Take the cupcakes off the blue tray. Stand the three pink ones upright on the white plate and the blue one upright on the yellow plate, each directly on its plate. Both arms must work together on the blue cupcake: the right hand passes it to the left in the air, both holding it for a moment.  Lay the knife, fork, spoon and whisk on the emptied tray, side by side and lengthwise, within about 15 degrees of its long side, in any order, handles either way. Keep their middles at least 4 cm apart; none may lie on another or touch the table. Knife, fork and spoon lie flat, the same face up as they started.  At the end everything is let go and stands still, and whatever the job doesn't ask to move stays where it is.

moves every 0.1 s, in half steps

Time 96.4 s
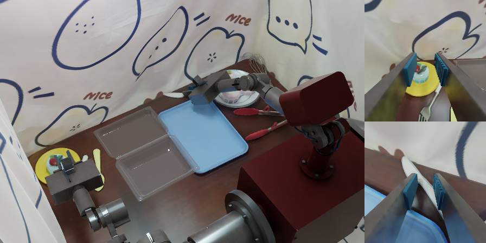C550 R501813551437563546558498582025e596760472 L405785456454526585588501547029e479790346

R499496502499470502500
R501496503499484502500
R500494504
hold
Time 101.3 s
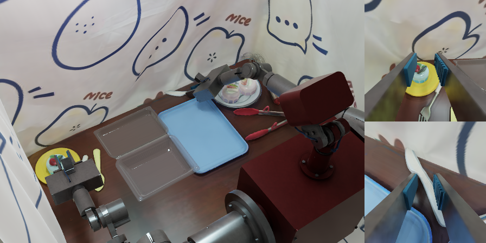C550 R504814552439571536551500586025e597752480 L405785456454526585588501547029e479790346

R500510500
R500510500
R500508500
R500504500500500500495
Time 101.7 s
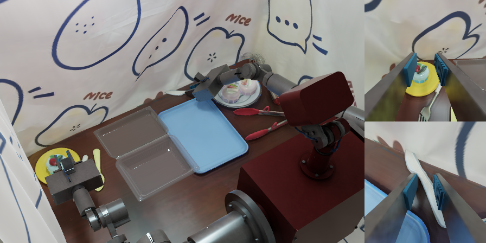C550 R504814553439570537551500586024e597751481 L405785456454526585588501547029e479790346

R500502500500500500495
R500500500500500500494
hold
hold
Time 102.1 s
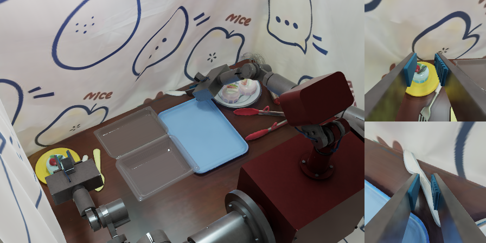C550 R504814553438570537551500586018e597752481 L405785456454526585588501547029e479790346

hold
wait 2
R498500499502512501500
R497500498502524504500
R496502495502518501500
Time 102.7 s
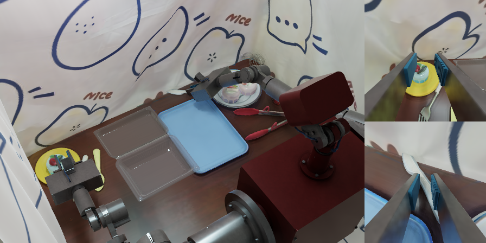C550 R504814554442569544561500580018e596755477 L405785456454526585588501547029e479790346

R496504495
hold
R500498500500500500508
R500494500500500500508
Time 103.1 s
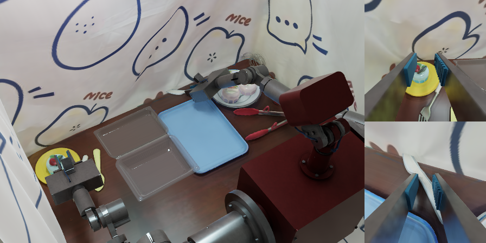C550 R504814553443569545562500579024e596755477 L405785456454526585588501547029e479790346

R500486500
R500480500
R500486500500486500500
R498494499500472500500
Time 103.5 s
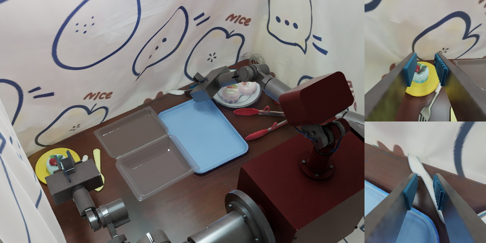C550 R503812552441569542557499582025e596755476 L405785456454526585588501547029e479790346

R499496502499482502500
R500494504
hold
hold
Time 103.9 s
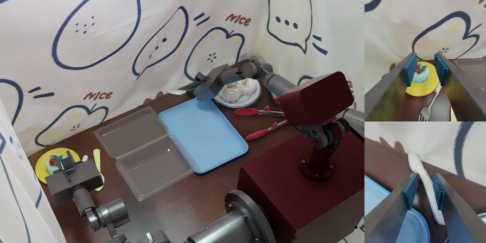C550 R505813553438570536551500586025e598753480 L405785456454526585588501547029e479790346

hold
R505498503502494501505
R510498506503490502505
R512500507501490503500
R511500505501490503500
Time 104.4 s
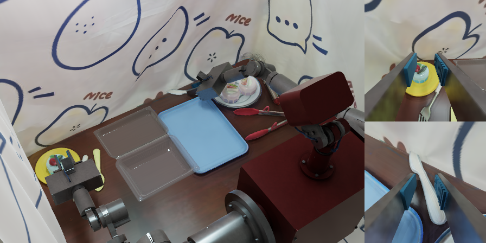C550 R505812553435568533545499589030e599754481 L405785456454526585588501547029e479790346

R507506504
R502516501
R500516500
R500512500
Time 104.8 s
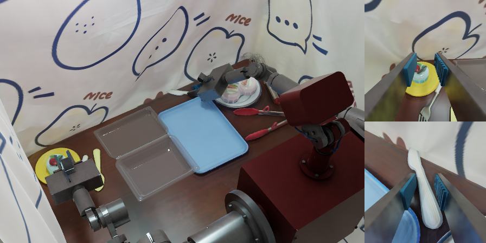C550 R506815553434568532543500590030e600753482 L405785456454526585588501547029e479790346

R502506501500500500495
R500502500500500500495
R499500502500500500493
R501500503500500500493
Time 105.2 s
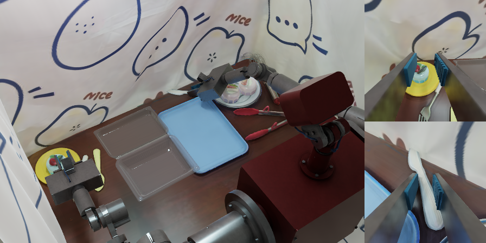C550 R505815554433567532543500590022e600753483 L405785456454526585588501547029e479790346

R502500501500500500493
R500500500500500500493
R500500500500500500493
R500500500500500500495
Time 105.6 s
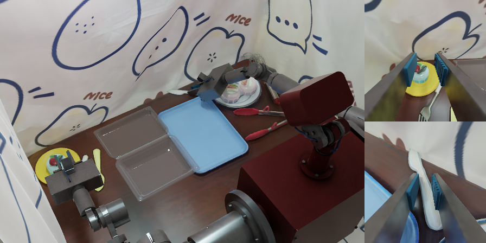C550 R506815554433567532543500590020e600753483 L405785456454526585588501547029e479790346

R500500500500500500495
R498492492500500500506
R495486485
R497474486
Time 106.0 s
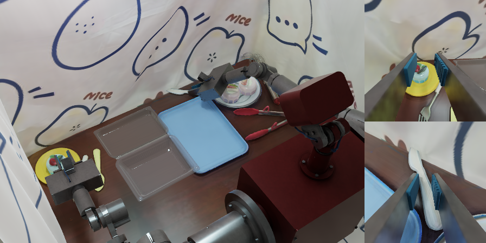C550 R506813552434568532544500590020e600756480 L405785456454526585588501547029e479790346

R500458493
R505442477
R510432459
R512438444
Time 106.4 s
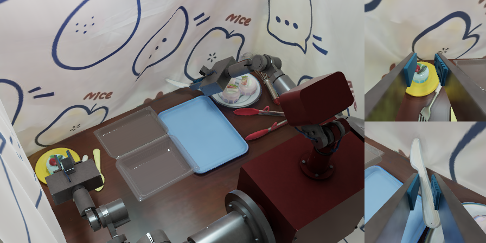C550 R508800547434567532544500590019e598760473 L405785456454526585588501547029e479790346

R513442442
R510454459
R506468471
R502484485
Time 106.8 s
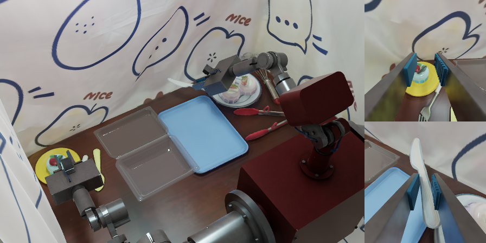C550 R510791539434568532544500590019e596764467 L405785456454526585588501547029e479790346

R500496496
hold
hold
R499502497e500500500
R499502494498502499500e500500500
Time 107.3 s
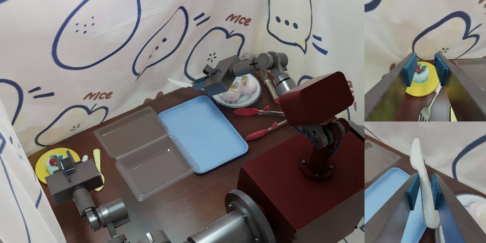C550 R510791539434568532543500590019e596764467 L405785456454526585588501547029e479790346

R498502492497504498500e498498499
R499502487495506497500e498500499
R497502482492508497500e498502499
R498504477492510497500e499502497
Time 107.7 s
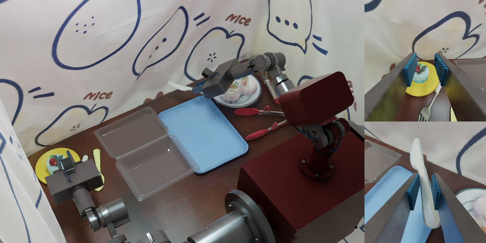C550 R509792535437571532549504587019e596764466 L405785456454526585588501547029e479790346

R497506475493512496500e499504497
R497508472492514495500e499502497
R499508471492516495500e499502497
R500508469492518495500e499504497
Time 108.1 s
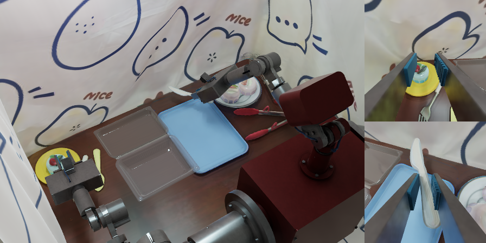C550 R509794529444575534559508580019e596765466 L405785456454526585588501547029e479790346

R501510468492520495500e499504497
R502510466493522496500e500504496
R504510467495524497500e500506496
R506512468495526497500e499504497
